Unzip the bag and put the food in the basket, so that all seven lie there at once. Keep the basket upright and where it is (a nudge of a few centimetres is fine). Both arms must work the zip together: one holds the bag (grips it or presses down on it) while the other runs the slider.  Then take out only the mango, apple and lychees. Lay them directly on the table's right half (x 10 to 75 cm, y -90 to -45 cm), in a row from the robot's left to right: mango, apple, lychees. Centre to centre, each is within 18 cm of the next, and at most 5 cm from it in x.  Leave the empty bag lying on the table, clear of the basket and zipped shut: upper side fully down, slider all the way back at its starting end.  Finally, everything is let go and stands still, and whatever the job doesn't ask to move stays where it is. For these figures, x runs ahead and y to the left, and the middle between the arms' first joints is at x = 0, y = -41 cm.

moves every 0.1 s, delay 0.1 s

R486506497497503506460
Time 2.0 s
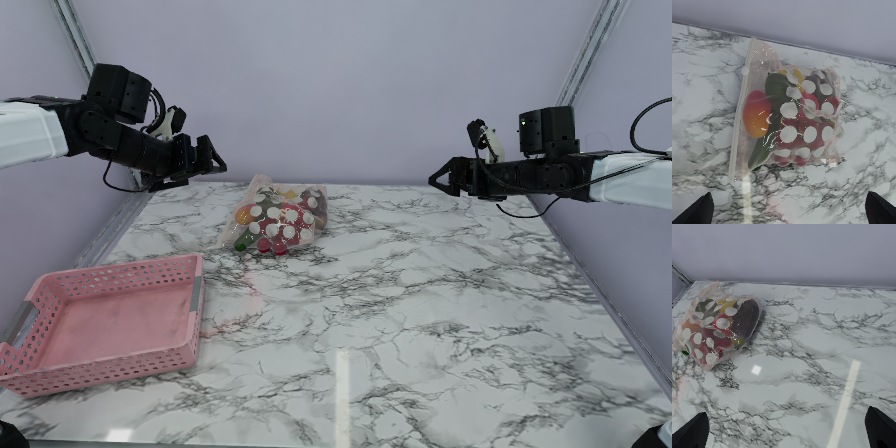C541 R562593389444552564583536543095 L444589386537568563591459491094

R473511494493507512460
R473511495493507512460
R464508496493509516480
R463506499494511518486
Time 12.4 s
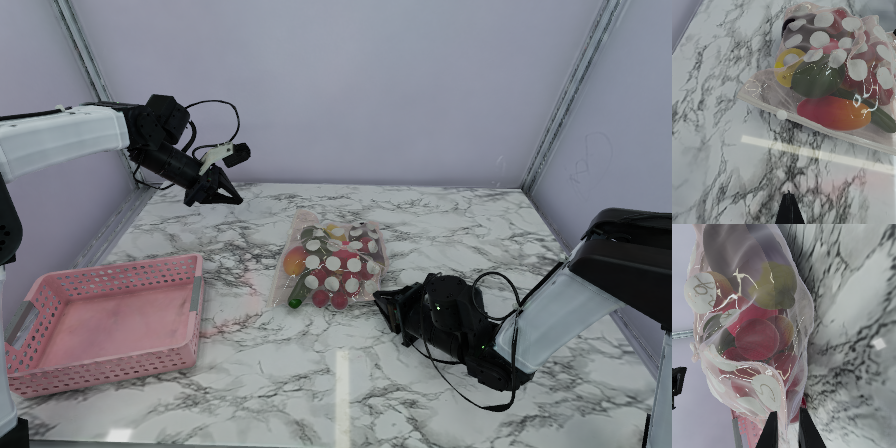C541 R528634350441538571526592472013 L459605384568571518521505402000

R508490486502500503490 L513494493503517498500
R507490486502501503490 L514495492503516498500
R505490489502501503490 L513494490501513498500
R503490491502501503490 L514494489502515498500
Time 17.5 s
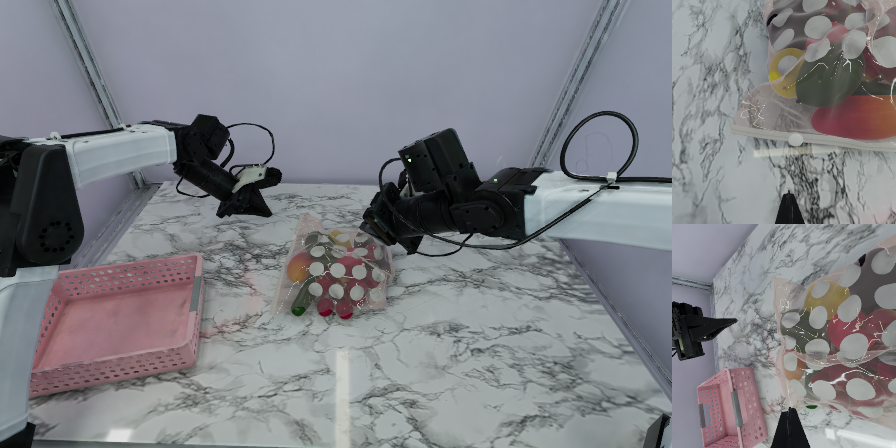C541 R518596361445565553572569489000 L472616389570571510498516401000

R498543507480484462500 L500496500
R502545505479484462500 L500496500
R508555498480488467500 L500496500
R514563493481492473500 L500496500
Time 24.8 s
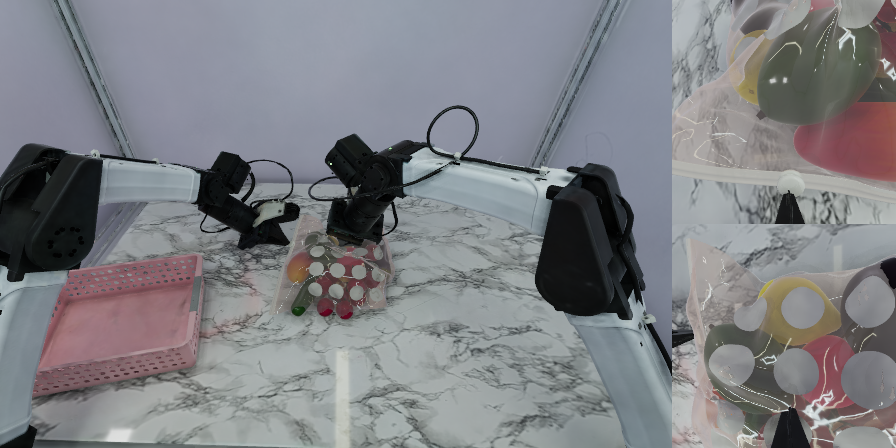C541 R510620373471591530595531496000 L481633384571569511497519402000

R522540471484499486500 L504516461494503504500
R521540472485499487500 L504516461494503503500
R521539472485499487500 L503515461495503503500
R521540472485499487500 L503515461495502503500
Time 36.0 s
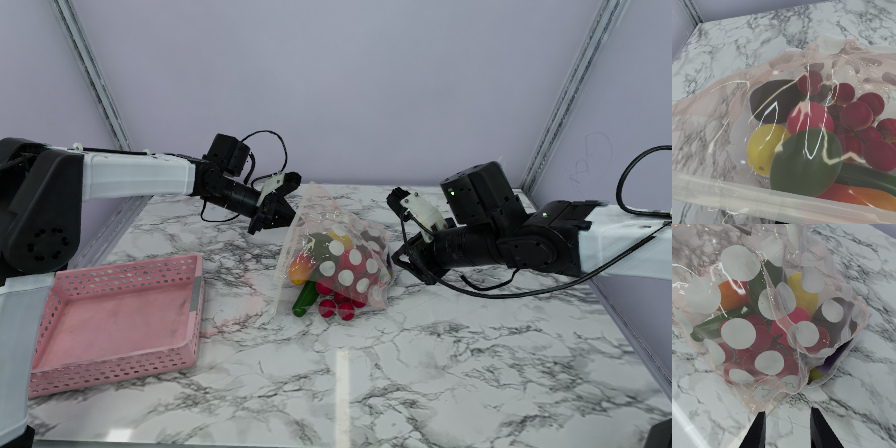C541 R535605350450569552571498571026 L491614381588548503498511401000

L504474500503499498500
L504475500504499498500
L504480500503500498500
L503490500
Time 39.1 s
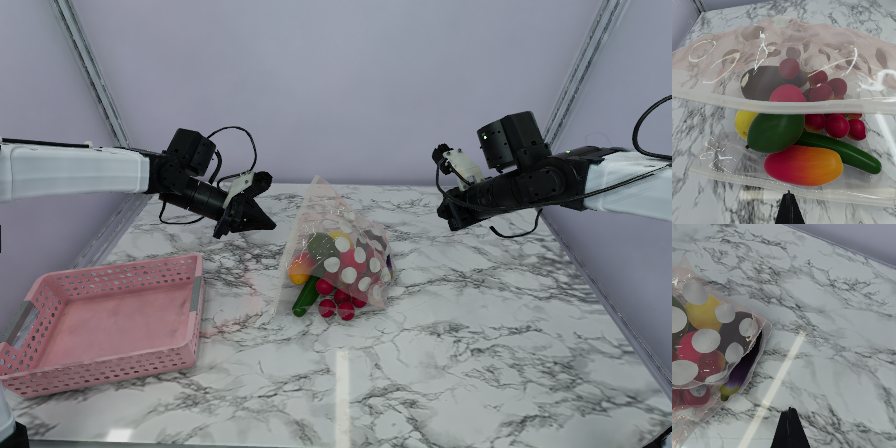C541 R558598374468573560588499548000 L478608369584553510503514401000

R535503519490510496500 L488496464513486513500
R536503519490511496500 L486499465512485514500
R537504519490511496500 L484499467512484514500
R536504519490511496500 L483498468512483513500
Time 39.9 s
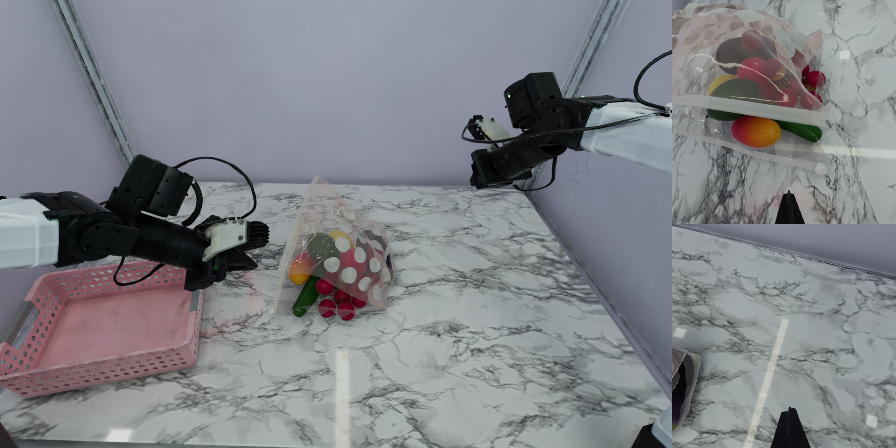C541 R578594395483579559596499528000 L474607341565568534513534407000

R516509497492507498500 L502511477513477517520
R507512488492504498500 L512514482514475518517
R503509488494503499500 L514516489514473518500
R502507490495502499500 L505515501512474515500
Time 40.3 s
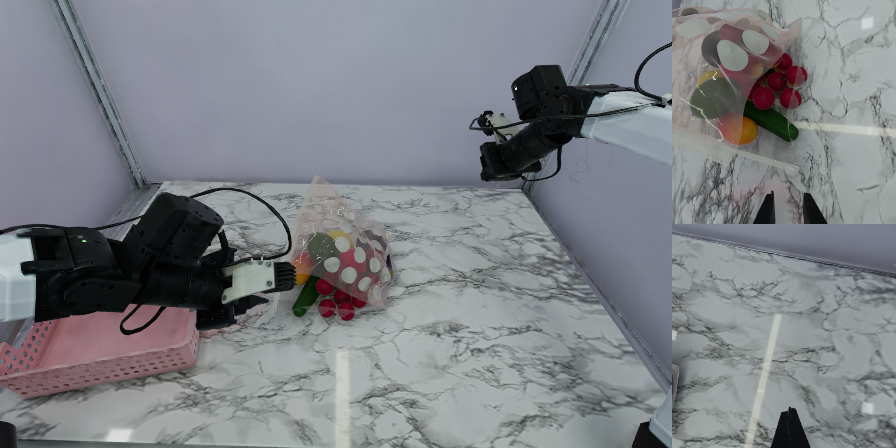C541 R584594398488581557597499523000 L481610329551573546514545412019

R502506492495502499500 L509509507513474513500
R501506492496502499500 L516500509515475511500
R500504495497502500500 L518495509515478508500
R499502497 L522500504515479511500
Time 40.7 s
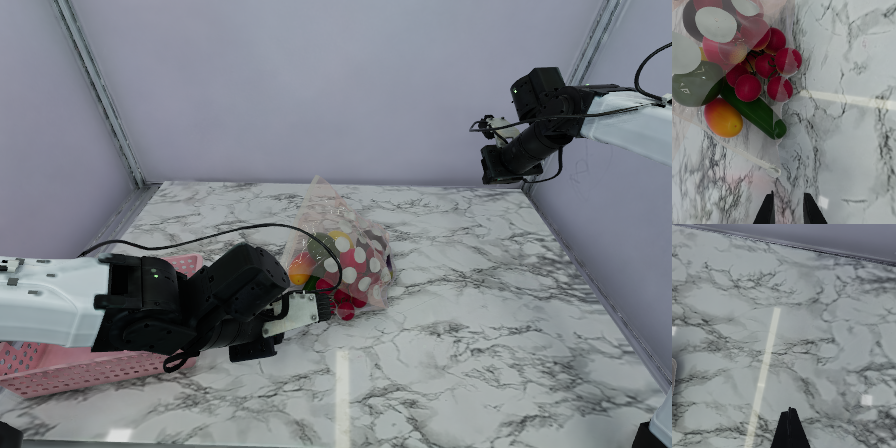C541 R584595396489583554598499521000 L489618326530576558519554418019

R498501499 L519503506516477513500
L514498509514480511500
L515501509513483510500
L512500512513484509500
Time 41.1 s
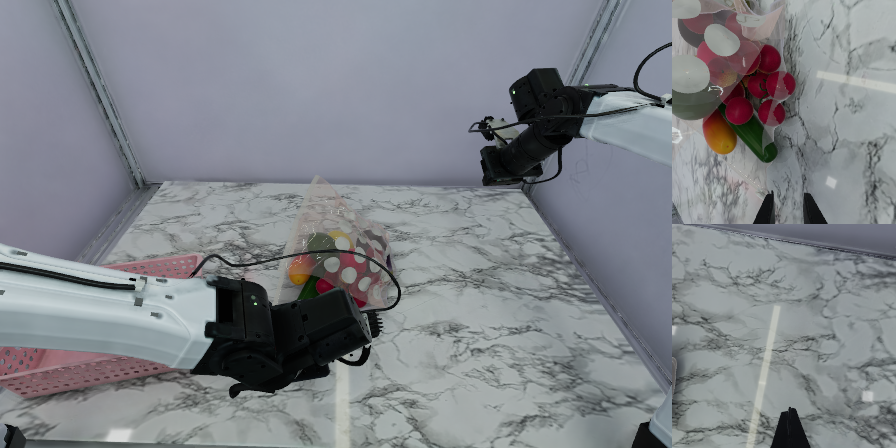C541 R584596395490584553598499520000 L500623324512573567522564426019

L521500517513485508500
L526504516512488509500
L511500513510491508500
L507497514510491507500
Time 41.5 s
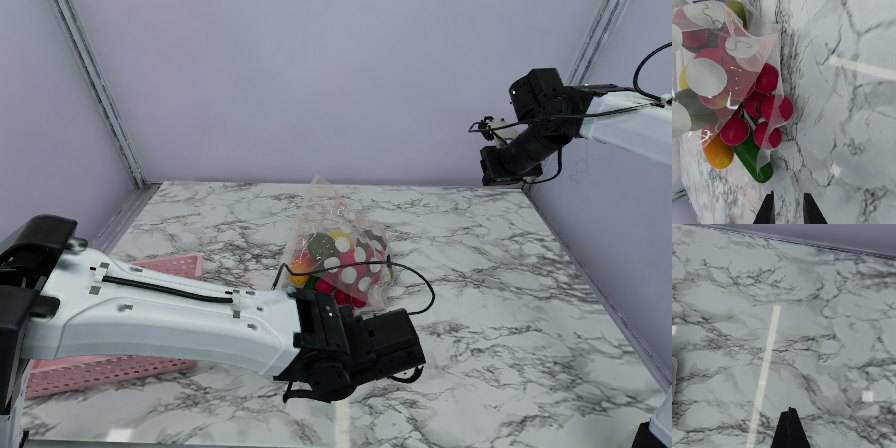C541 R584596395490584553598499520000 L510627327502570571525568431019

L505493514510492507500
L512492516511493506500
L505494512510494506500
L500495510509495507500
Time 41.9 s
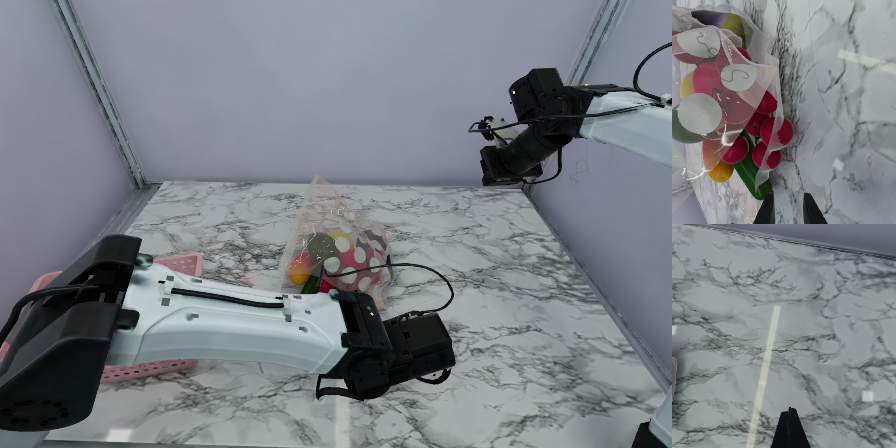C541 R584596395490584553598499520000 L516629330496568573526571435019

L499492510508495506500
L503490510509496504500
L502491510509496504500
L499492509508496505500
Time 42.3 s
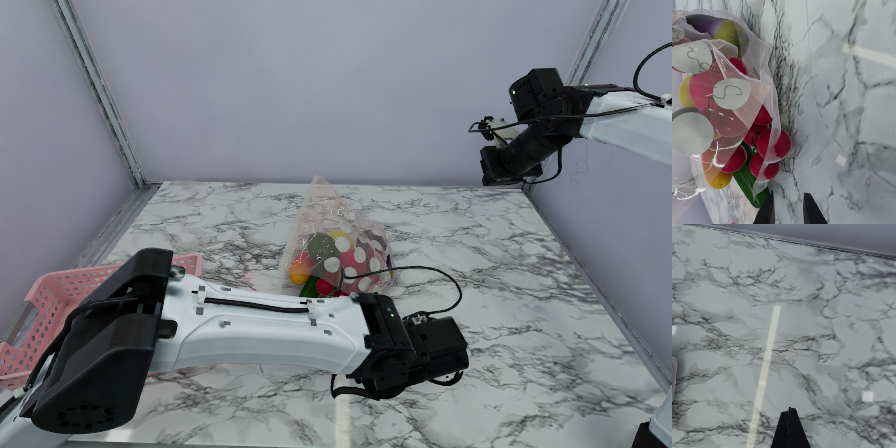C541 R584596395490584553598499520000 L519631331492567574525573436019

L500491509508496505500
L500491509508496505500
L499491509508497505500
L496490508508497504500
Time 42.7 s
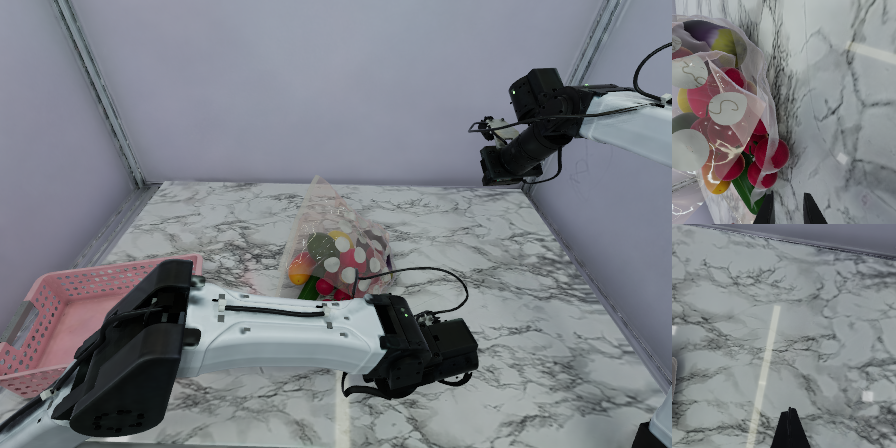C541 R584596395490584553598499520000 L521632332490567574526574437019

L493489507508498504500
L493487506508498503500
L494487507508498503500
L494487506508498503500
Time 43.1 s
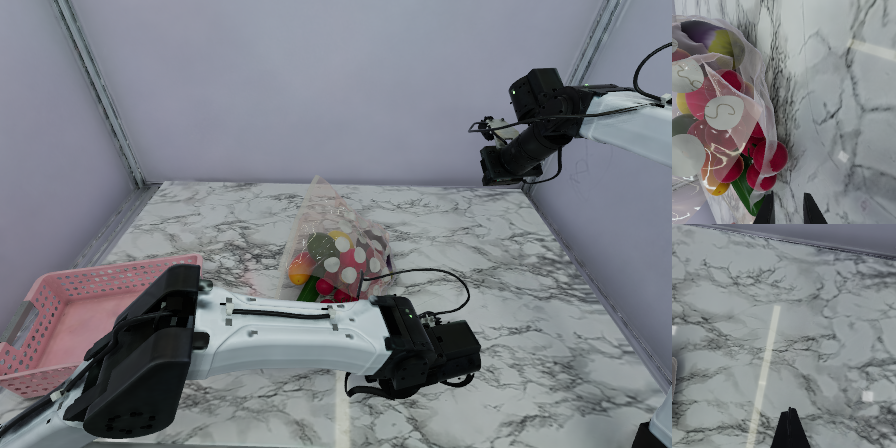C541 R584596395490584553598499520000 L522632333489566574525574438019

L494487506508498502500
L495489506507499502500
L497491504506499502500
L498494503504500501500
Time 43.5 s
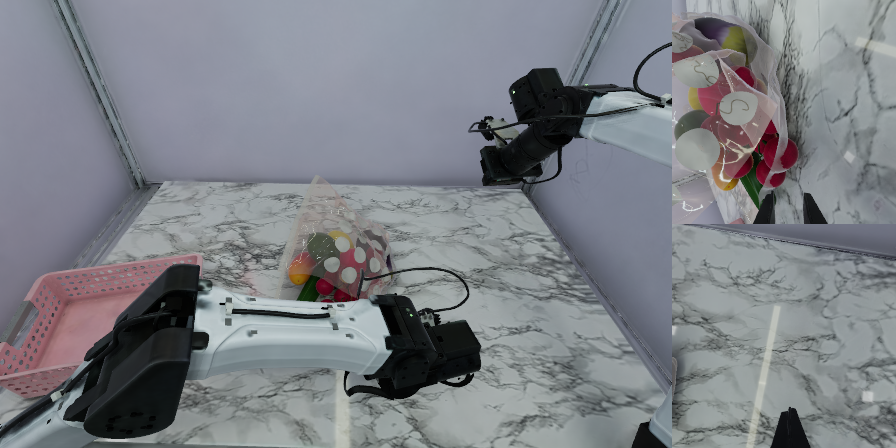C541 R584596395490584554598499520000 L520630334487562577524578442019

L499496501
hold
hold
hold
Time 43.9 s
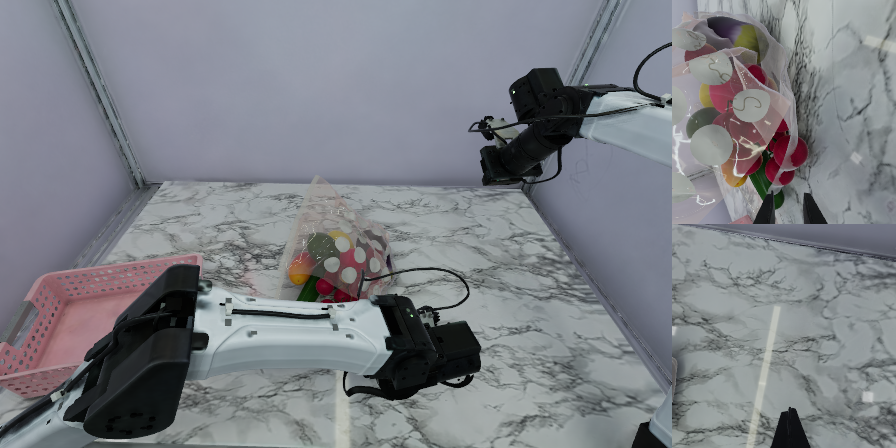C541 R584596395490584554598499520000 L520629334486560579524579444019

hold
L501501502
L504502505
L503507511
L502512518
L501517524
L499521526
L496522523
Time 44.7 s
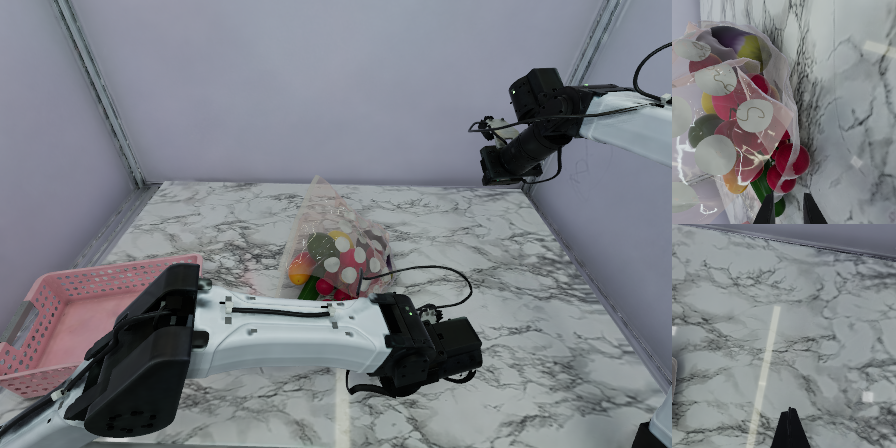C541 R584596395490584554598499520000 L521629336488560579524579444020

L495524520498499502500
L497523515
L498524513
L497521512
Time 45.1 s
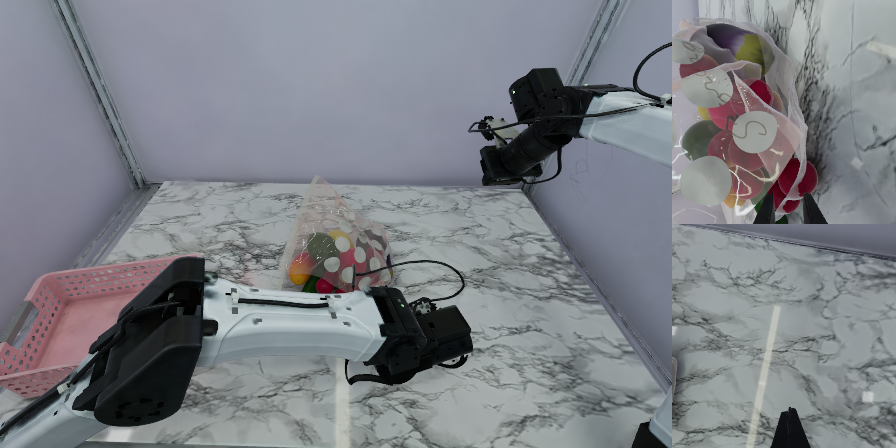C541 R584596395490584554598499520000 L521632341487559580525580445020

L496521512498500502500
L495521512498500502500
L495522513
L496521514
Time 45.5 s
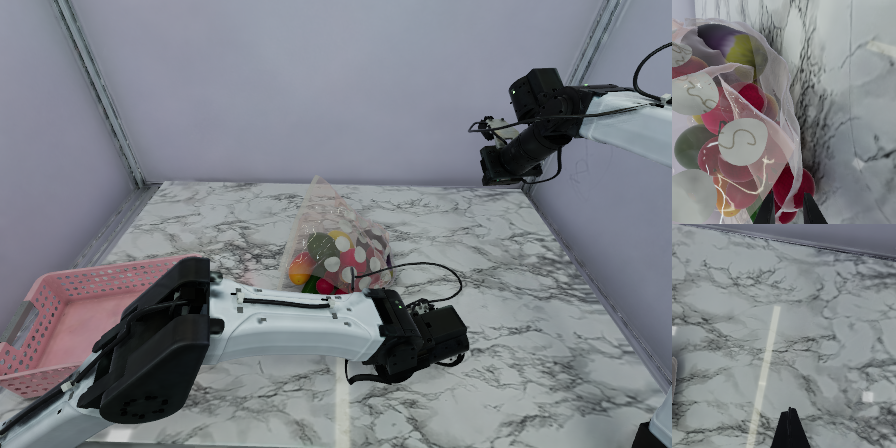C541 R584596395490584554598499520000 L521634342487559580524580445020

L496520512
L496518511497499501490
L496516509497499501490
L496515508497499501493
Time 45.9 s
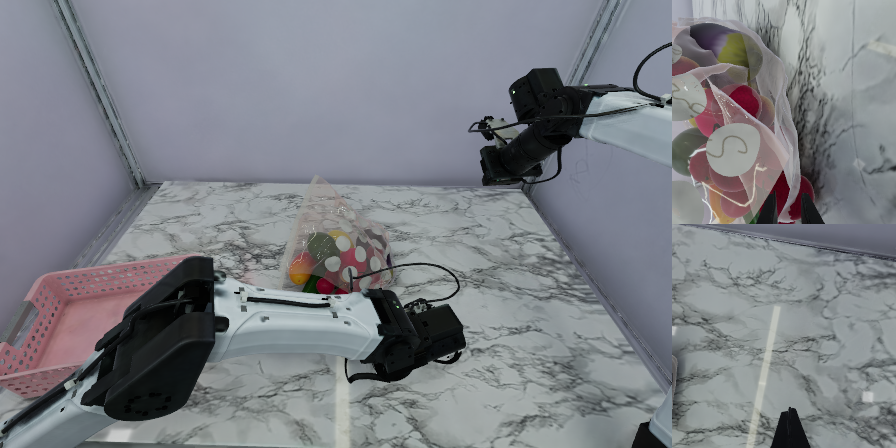C541 R584596395490584554598499520000 L521636344487559580524580445014

L497514507
L497513507
L497512506
L499509503495500500500
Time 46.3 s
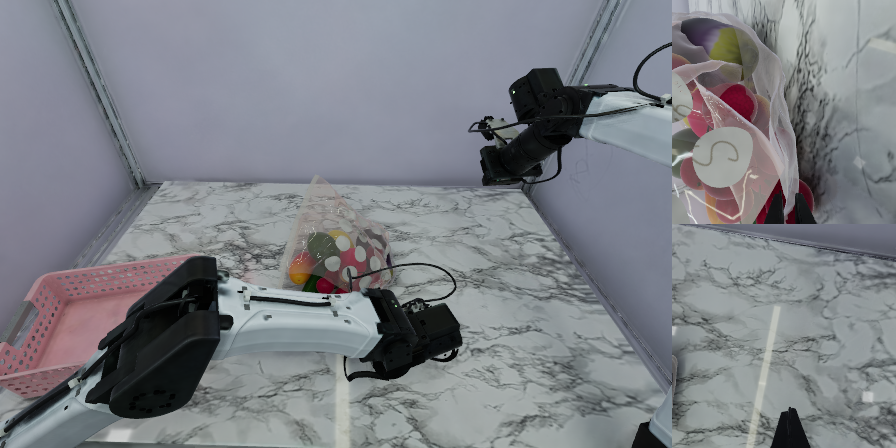C541 R584596395490584554598499520000 L520638345486559579523580444010

L501504500493501499500
L502501498491501498500
L503499497489501498500
L503498497488501497490
